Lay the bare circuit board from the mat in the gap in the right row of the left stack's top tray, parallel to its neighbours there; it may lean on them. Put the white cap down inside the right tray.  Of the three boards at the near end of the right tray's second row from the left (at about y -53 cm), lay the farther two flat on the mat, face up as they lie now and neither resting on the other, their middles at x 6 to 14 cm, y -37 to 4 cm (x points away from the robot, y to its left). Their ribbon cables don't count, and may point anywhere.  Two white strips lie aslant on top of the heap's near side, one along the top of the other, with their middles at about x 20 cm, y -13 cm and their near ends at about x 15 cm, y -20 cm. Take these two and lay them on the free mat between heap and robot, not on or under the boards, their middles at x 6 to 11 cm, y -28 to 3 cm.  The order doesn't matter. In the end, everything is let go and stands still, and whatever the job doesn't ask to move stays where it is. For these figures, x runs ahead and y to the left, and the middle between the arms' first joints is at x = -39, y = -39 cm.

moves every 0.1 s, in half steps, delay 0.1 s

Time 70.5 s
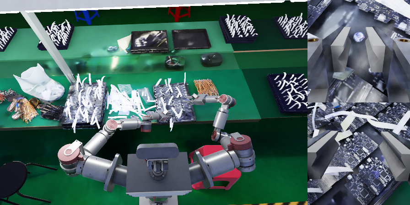C559 R558801438441568544560500580049e602777349 L530832421554572544564500423018e427746356

L500476502
L500474504e497474514
L500474502e497472514
L498472504
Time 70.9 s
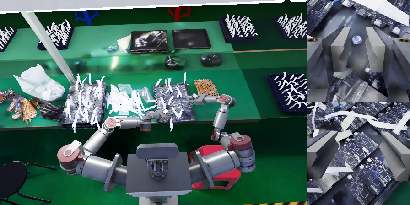C559 R558801438441568544560500580049e602777349 L531827420554572544564499423018e426743358

L500472502
L500474502
L500484502
L500494502
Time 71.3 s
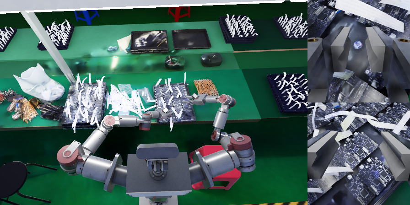C559 R558801438441568544560500580049e602777349 L530823421554572544563500423018e425740360

hold
hold
L495498494498500502500e496498502
L482496482494498505500e485494509
L465488463489496507500e467488517
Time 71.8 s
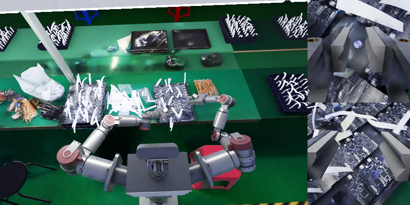C559 R558801438441568544560500580049e602777349 L529823419553573543564500423018e423739361

L449470452487496509500e450484525
L441448447489498507500e440482526
L435432448493500507500e434482524
L434418456497502506500e438482520
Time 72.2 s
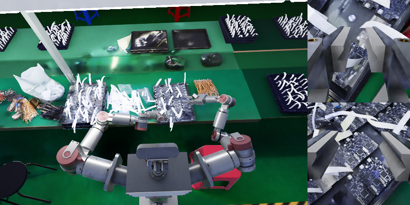C559 R558801438441568544560500580049e602777349 L519816408547580537565497424018e414736365

L435414470501502506500e443484515
L446428481504502504500e455488510
L467454491e472492507
L486482499e488496503
